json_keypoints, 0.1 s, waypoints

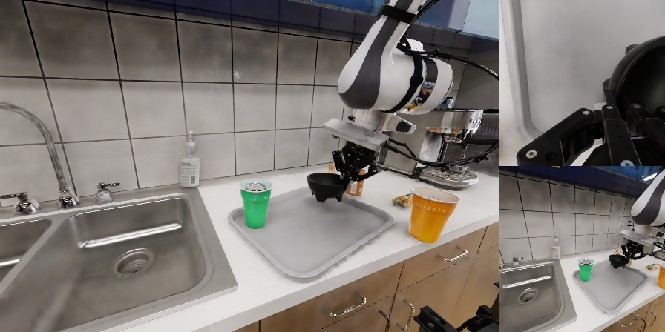R 510 -35 108, 19 7 -98, 93 31 20, 6. Camera 83 388 332, 91 -30 -30, -31 -95 0
{"arm": {"points": [487.1, -43.2, 225.8, 497.7, -38.7, 105.7, 522.0, -30.6, 110.9]}}

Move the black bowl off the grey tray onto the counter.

{"arm": {"points": [487.5, -44.0, 223.8, 502.5, -38.7, 104.4, 521.0, -32.5, 108.7]}}
